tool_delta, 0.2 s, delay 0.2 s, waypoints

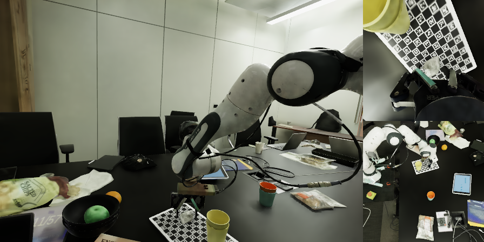R 52 493 686, 0 100 0, -100 0 -8, 75. Camera 511, 1 13 99, 100 -6 0

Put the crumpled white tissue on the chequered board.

R500500450500501501513
